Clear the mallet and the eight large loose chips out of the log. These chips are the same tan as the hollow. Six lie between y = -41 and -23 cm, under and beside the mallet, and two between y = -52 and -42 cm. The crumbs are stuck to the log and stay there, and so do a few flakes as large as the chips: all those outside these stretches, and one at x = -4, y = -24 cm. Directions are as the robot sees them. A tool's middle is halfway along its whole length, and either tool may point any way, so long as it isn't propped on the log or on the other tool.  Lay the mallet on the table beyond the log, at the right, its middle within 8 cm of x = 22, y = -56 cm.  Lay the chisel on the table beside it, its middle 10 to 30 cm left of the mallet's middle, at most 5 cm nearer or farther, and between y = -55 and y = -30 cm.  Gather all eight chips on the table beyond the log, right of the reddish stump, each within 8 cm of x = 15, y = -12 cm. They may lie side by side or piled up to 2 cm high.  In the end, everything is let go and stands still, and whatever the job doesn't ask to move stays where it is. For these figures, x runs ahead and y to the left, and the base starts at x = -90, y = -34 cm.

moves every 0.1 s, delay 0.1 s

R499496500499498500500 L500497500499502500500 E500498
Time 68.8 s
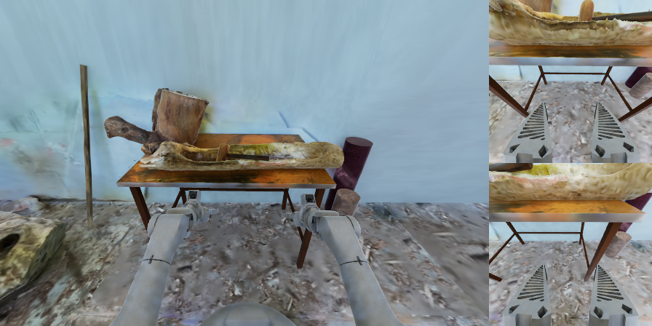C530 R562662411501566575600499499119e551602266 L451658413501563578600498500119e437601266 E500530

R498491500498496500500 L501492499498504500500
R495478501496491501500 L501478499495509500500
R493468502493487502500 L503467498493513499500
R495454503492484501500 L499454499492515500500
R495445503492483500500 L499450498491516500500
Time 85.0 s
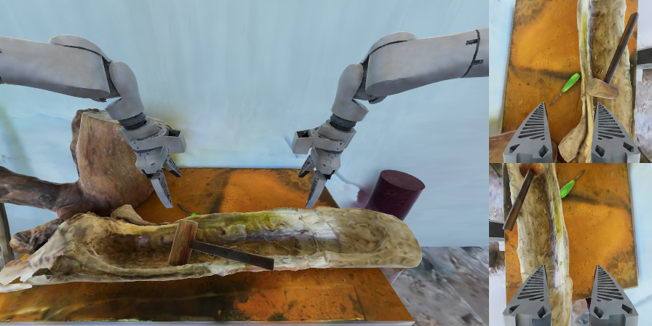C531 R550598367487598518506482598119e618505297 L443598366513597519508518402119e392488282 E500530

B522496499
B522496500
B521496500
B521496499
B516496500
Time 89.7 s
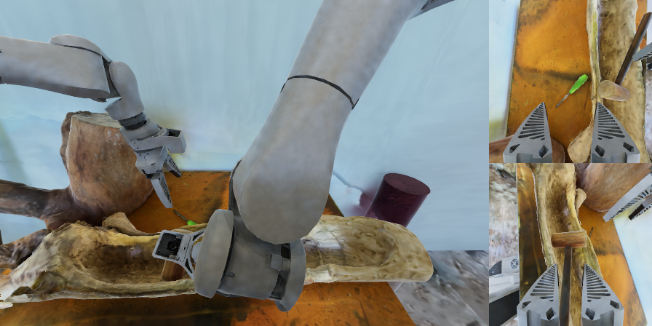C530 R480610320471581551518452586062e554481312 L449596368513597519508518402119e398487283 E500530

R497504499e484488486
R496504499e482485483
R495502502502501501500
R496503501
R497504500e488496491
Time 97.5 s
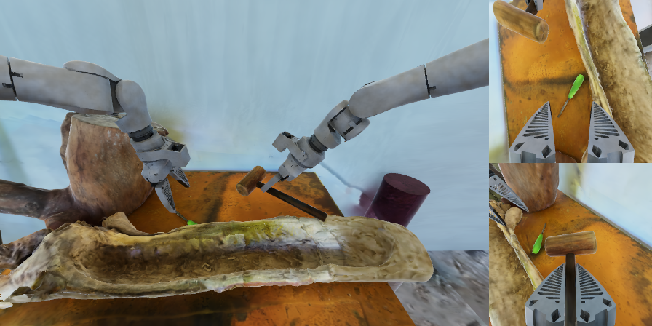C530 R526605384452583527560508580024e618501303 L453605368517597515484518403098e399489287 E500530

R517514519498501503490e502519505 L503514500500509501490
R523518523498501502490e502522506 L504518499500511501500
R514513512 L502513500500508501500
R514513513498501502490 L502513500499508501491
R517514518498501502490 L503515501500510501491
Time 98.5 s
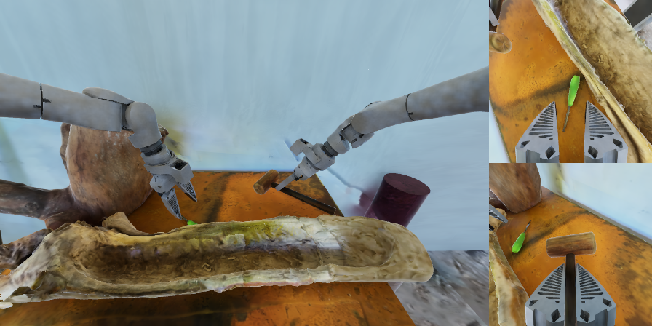C530 R544619402448582525563517576024e616514309 L456618368520598510456518412069e402493295 E500530

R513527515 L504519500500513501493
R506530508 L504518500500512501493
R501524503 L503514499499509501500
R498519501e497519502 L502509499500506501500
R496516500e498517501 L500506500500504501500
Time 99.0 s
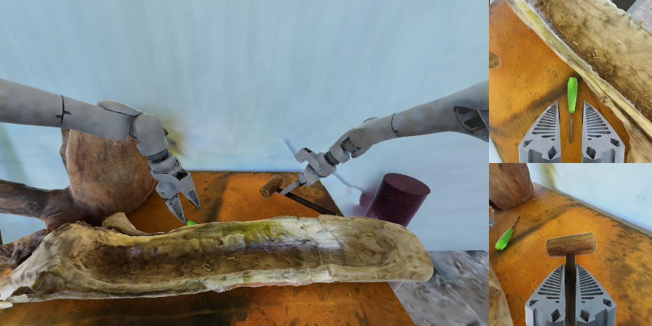C530 R550630408448582524563518575024e612524313 L458625368520598506441517421058e405496300 E500530

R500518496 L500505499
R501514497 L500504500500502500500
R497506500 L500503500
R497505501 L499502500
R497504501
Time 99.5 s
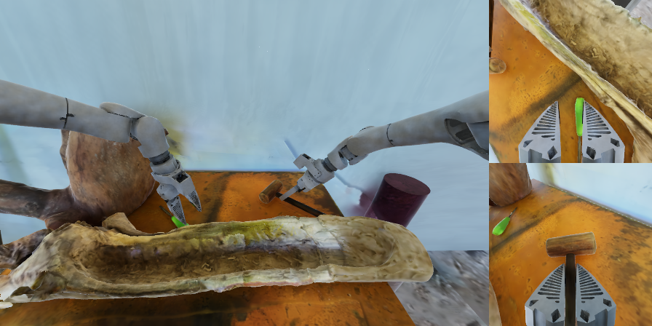C530 R550637408448582524564519575024e612529314 L459626368521598505439517423058e406497301 E500530

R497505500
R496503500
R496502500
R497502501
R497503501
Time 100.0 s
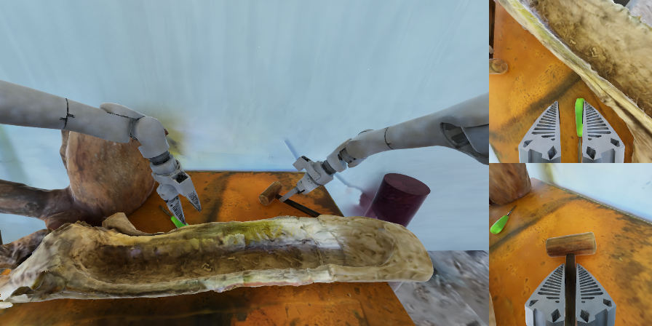C530 R550640408448582524564519575024e611531314 L458626368520598505438517423058e406497301 E500530

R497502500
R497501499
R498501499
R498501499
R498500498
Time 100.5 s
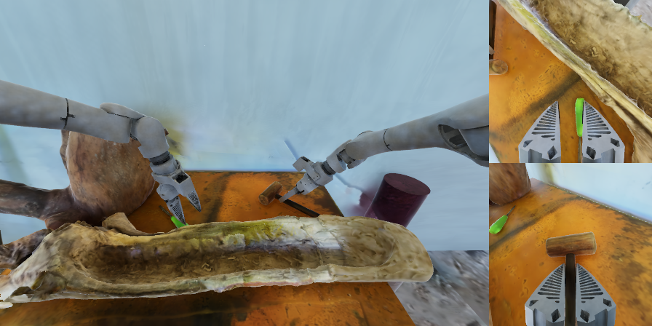C530 R550640408447581524563519575024e611532314 L458626368520598505438517423058e406497301 E500530

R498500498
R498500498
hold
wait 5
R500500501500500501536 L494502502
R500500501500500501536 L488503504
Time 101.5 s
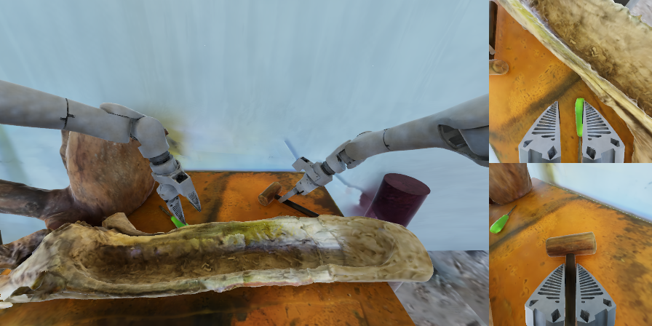C530 R549640408447581524563519576026e611532314 L458627368520598505438517423058e406497301 E500530

R501500501500501500532 L476506508
R500501499499501500507 L467509509
L470509507
R503495499500500499500 L473515507
R506491497 L472521508
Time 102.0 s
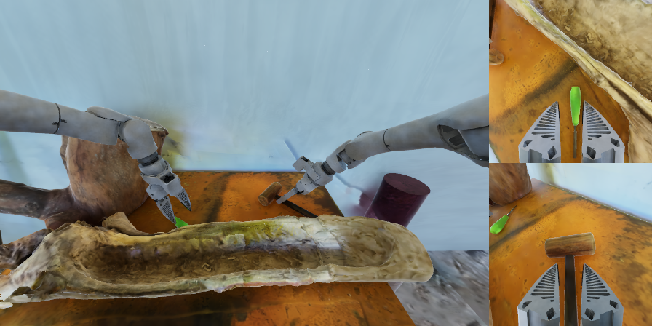C530 R549640408447581524563519575059e612530314 L446630372521598506438518424058e404501302 E500530

R507492498 L480517505
R514485495500501496500 L494518502
R520477491501501493500 L502521502
R518474494501500494500 L502520500
R519475492501500495500 L501514500e501510504
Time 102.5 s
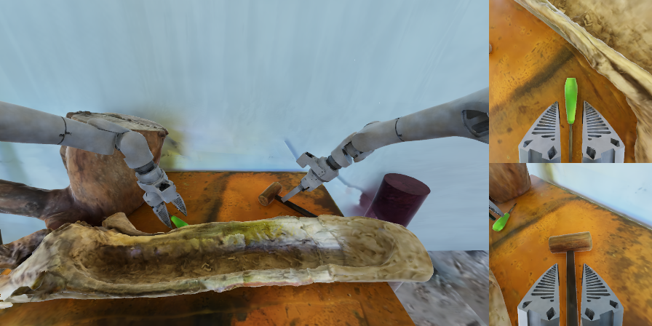C530 R554633405452584524564515575059e615524311 L442639374521598505438517424058e405505305 E500530

R524476487501500494500 L500511502
R526474486502501494500 L498512500
R516481493501501496500e512491486 L497508500
R517483492501501496500e511493486 L498502502500500501494
R524484484501501495500 L497500502500500501494
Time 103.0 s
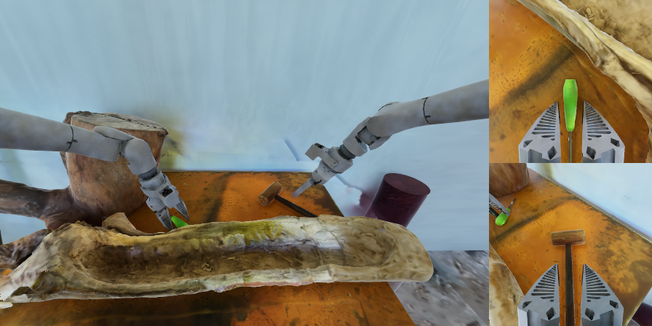C530 R564623400459588526565508575059e621515304 L443643373521598505438517424057e406508306 E500530

R528479482501501494500 L498500502500500501488
R516483491501500496500 L498500501500500501488
R517484491501500496500 L498500500500500500488
R523483485501500495500 L498500500500499500488
R527478484502501494500 L499500500500499500488
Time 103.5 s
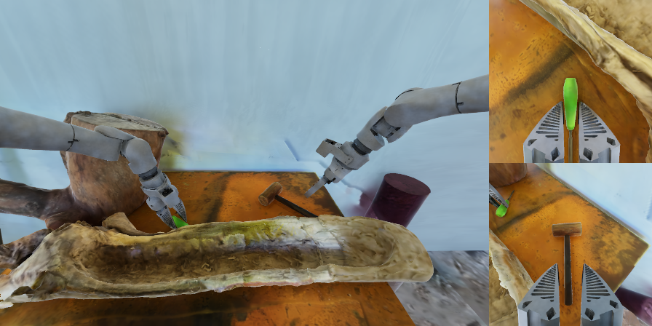C530 R575615391467591526566502575059e627509295 L443643374521598505437517424031e406508306 E500530

R517484492502501496500 L500500500500500500488
R517484491501501496500 L500500500500500500488
R523482485501500494500 L500500500500500500494
R525478484501500494500e511499478 L500500500500500500494
R515483490501500497500e508503485 L500500500500500500494
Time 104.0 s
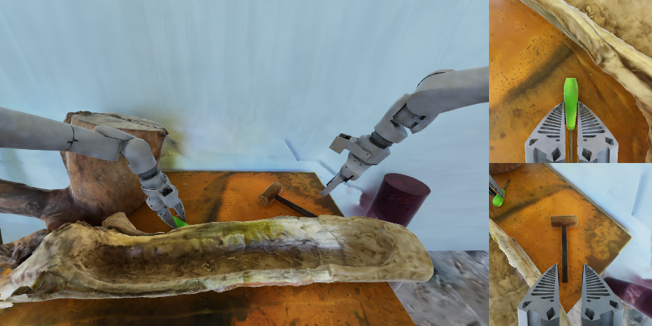C530 R585607385475593528566495575059e631506288 L443643374520598505438517424029e406508306 E500530

R513488491501501498500 L500500500500500500504
R514489490501501497500
R513488490500501497500
R511490492500500497500
R510492494
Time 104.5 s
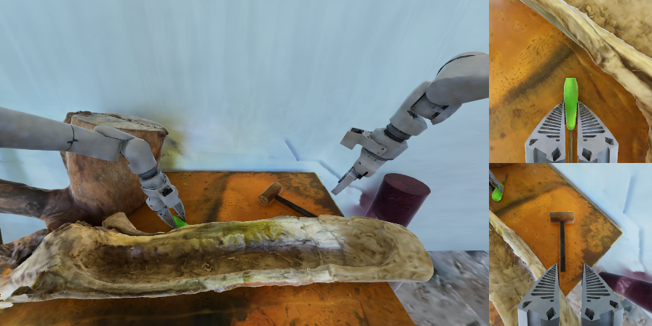C530 R592601380480594529566491574059e634506281 L443643374520598505438517424029e406508306 E500530

R508494495501500498500
R505496497
R504497497
R506497497
R505497497500500499500
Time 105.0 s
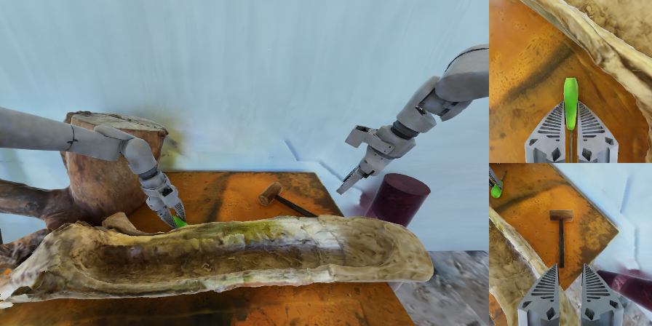C530 R594599379482594530566489574059e635506279 L443643374520598505438517424029e406508306 E500530

R505497497
R505498496500500498500
R504498497
R503498498
R503500499
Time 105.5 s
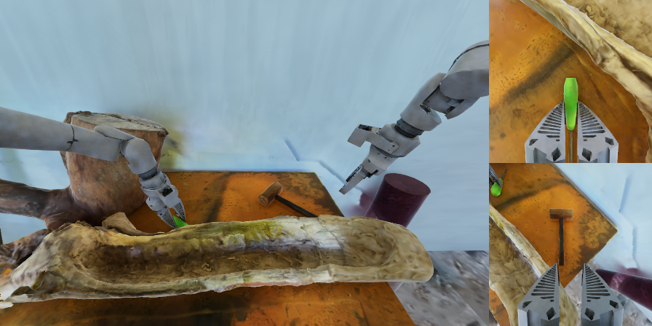C530 R596598378483594530566488574059e635505277 L443643374520598505438517424029e406508306 E500530

R502500499
R502501499
R502501499
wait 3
L500494500
L500488500
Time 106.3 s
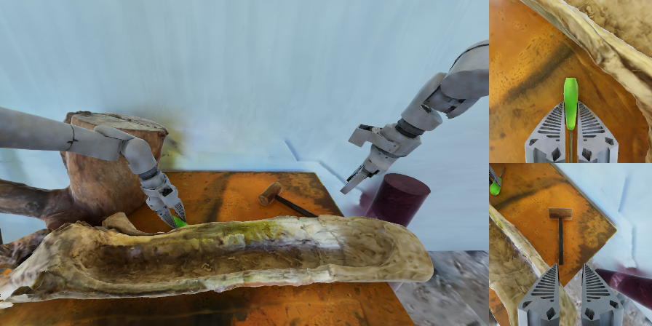C530 R596598378483594530566488574059e635505277 L442643374520598505438517424029e406508306 E500530

L508475502500498500500
L516465503
L528473507501498499500
L535486509501498499500
L538495506500498500500
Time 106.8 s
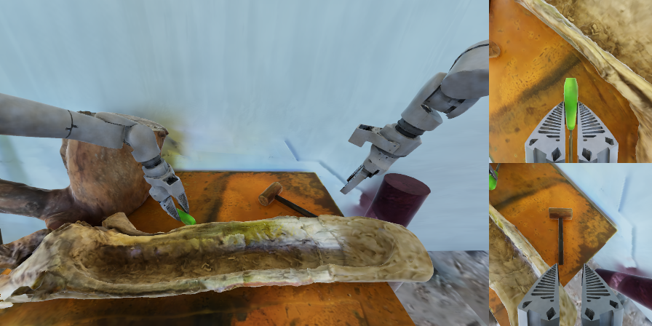C530 R596598378483594530566488574059e635505277 L451633376520598506440517422029e408503306 E500530

L539498506e512501511
L539499505500499500500e513503512
L537503501
L538502502499498500500
L539501505
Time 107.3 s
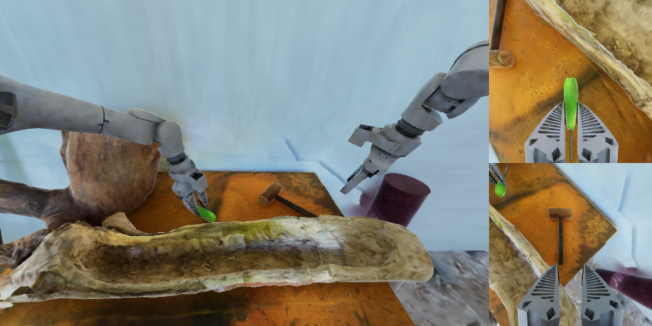C530 R596598378483594530566488574059e635505277 L467632379519598506442516420029e415503311 E500530

L539501505500499499500
L538500505
L538500505500498500500
L538500506
L538501506500498500500e522508512
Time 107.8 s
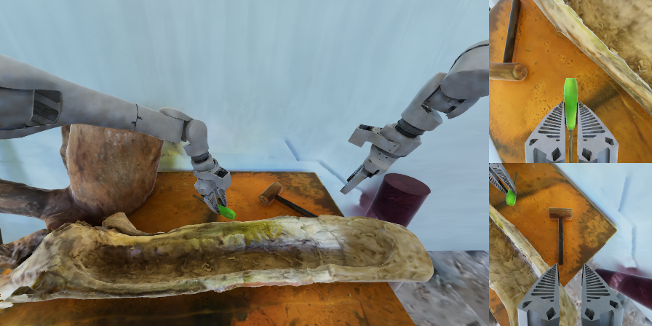C530 R596598378483594530566488574059e635505277 L485632382519598507444517419029e425503318 E500530

L538501506e522509511
L535503503
L537504503499498500500
L536505504
L531505503
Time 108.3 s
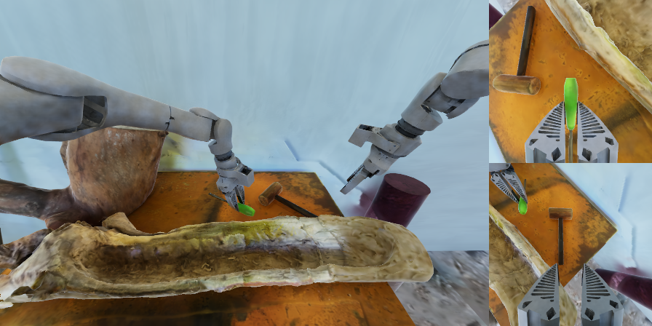C530 R596598378483594530566488574059e635505277 L505632386519598508447517417029e438507323 E500530

L518503500
L509509499
L505514500500499500500
L506515500
L504513500
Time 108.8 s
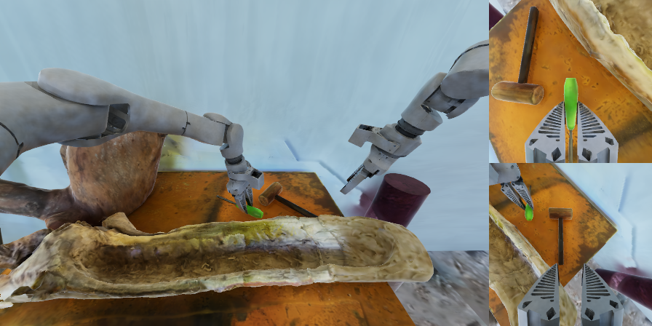C530 R596598378483594530566488574059e635505277 L511636387519598507447517417029e444510325 E500530

L502511501e500510502
L500509501e498509501
L499507499
L498506501
L499503502
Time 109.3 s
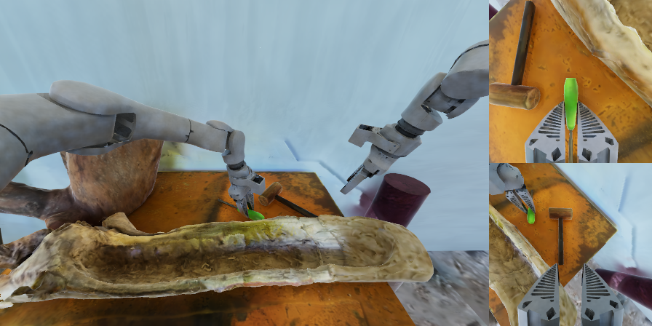C530 R596598378483594530566488574059e635505277 L511641386519598507447516417029e445514326 E500530

L500503502
L501504501
L501505501
L500503501501500500528
L500501501501500500528
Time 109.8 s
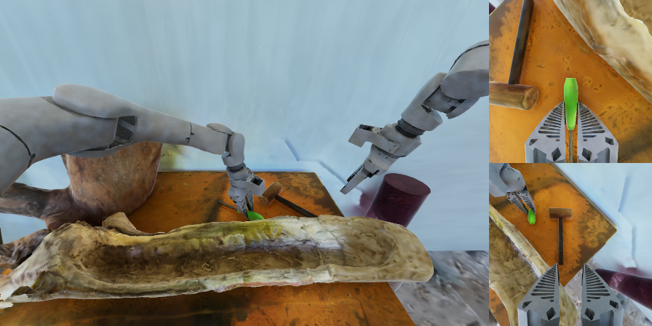C530 R596598378483594530566488574059e635505277 L511643387519598507447517417038e445515326 E500530

L500500501500500500519
hold
hold
hold
hold
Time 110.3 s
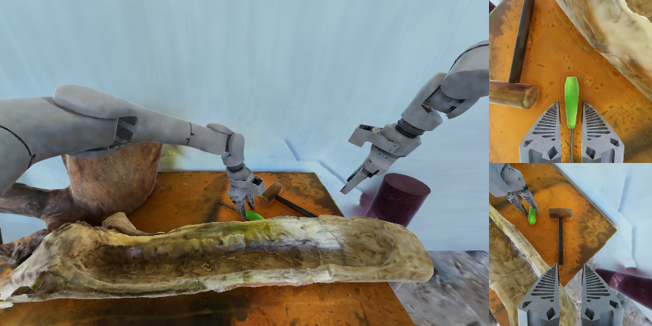C530 R596598378483594530566488574059e635505277 L511643387519598508448517416056e445514326 E500530

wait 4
L500493499501501501500
L500486498502502502500
L498469495504505505495
L496456493505508507495
L496447487506509508493
L495445481507510509500
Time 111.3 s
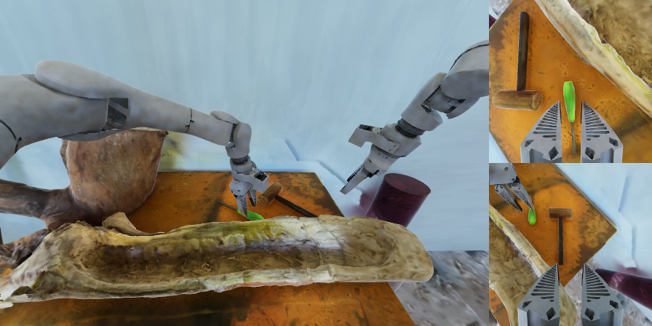C530 R596598378483594530566488574059e635505277 L512628381512599511437516424049e444503323 E500530

L495446474508510509493
L494447472508510509495
L493452467507510509493
L494455464508511509500
L494470464507509508493
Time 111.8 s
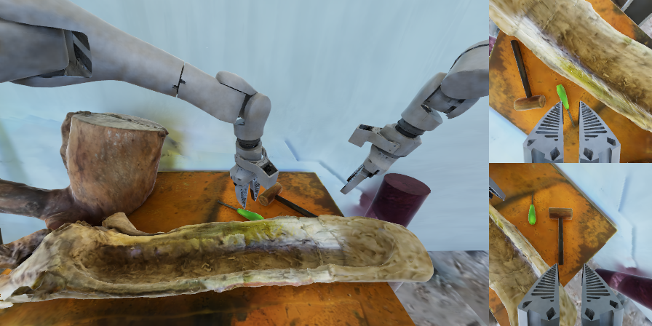C530 R596598378483594530566488574059e635505277 L510607366501598519423513438038e443485315 E500530

L494484466506507507500
L494492465505506506500
L496495476503504504500
L496503478503505504500e512486490
L495510472504506505500e519487492
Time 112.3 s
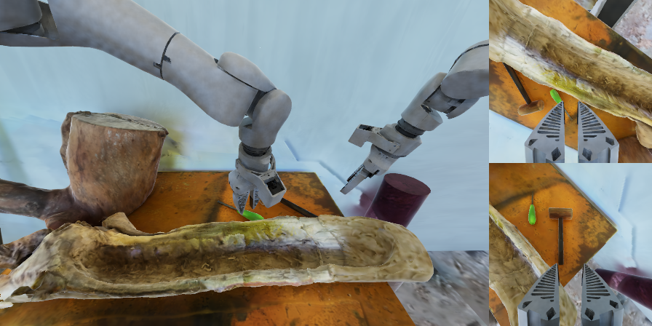C530 R596598378483594530566488574059e635505277 L508601351494596528414509449032e445474309 E500530

L493512468505507507500
L495518482503505505500
L497521494502503503500
L497521499
L498517499501501502500
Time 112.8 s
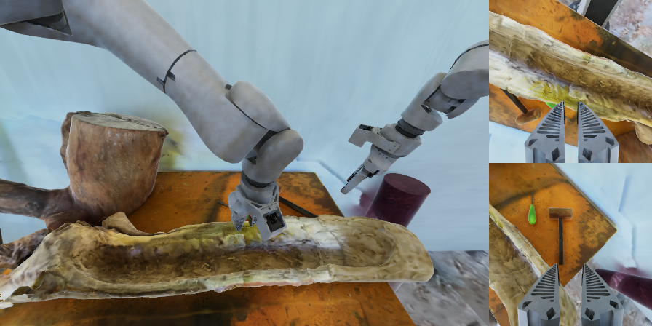C530 R596598378483594530566488574059e635505277 L506609342489594534410505457032e454473308 E500530

L499514500
L500511502501501501500
L499506502
L499504502
L499505503
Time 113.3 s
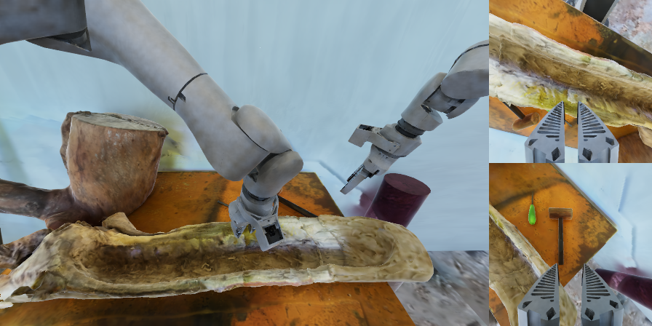C530 R596598378483594530566488574059e635505277 L506615342488593534409503459032e458476311 E500530

L499505503
L499505503501500500500
L500505503
L499505502
L499503502
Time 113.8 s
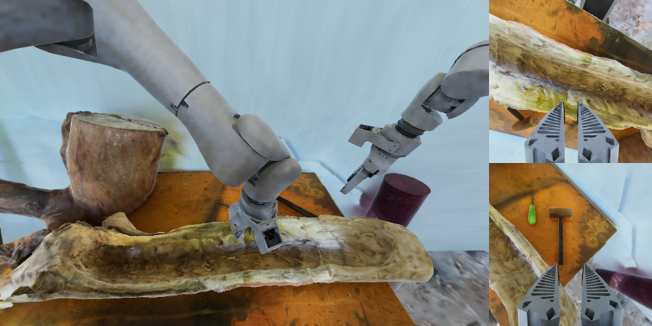C530 R596598378483594530566488574059e635505277 L506618342488593535408503460032e459478312 E500530

L500501503
L500500503
L499500503
L499500502
L500499502
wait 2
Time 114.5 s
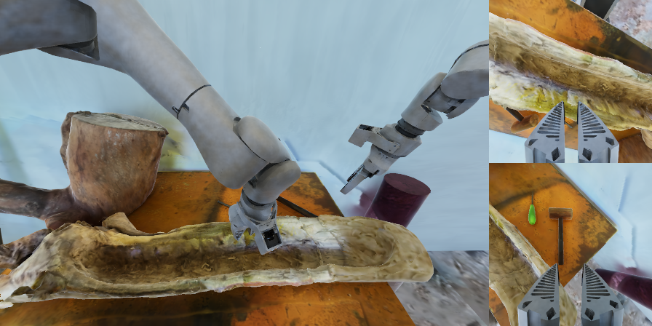C530 R596598378483594530566488574059e635505277 L506618342488593535409504459032e459479312 E500530

hold
L500504500501500500495
L500509499501500500495
L499520495500501501495
L500526493499501501495
L500520494499501500495
L501517496500500500495
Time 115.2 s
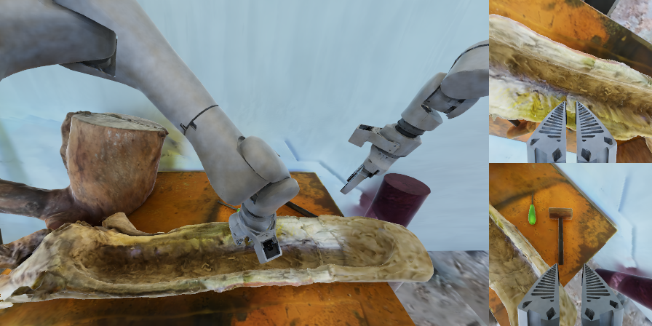C530 R596598378483594530566488574059e635505277 L506625342488593536409504460022e463483315 E500530

L501516497
L501516496
L500513497
L500510498
L500508499
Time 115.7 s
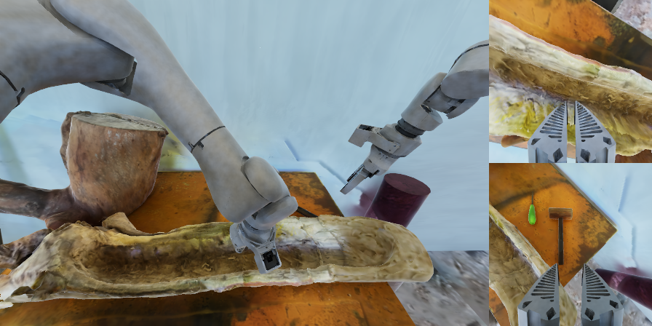C530 R596598378483594530566488574059e635505277 L506632340488593536409503460018e466489318 E500530

L501507500
L500506499
L500505499
L500504500
L501503500
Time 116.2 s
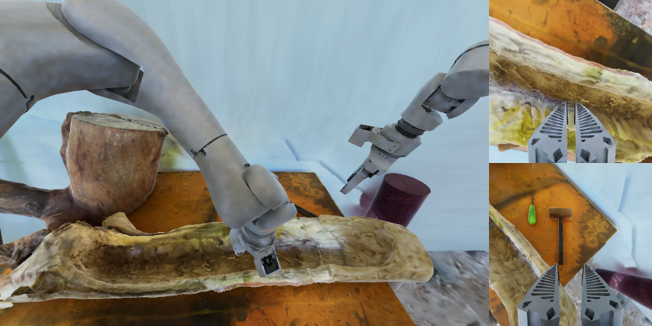C530 R596598378483594530566488574059e635505277 L506635340488593536409503460018e467491319 E500530

L501502500
L500502500
L500502500
L500502500
hold
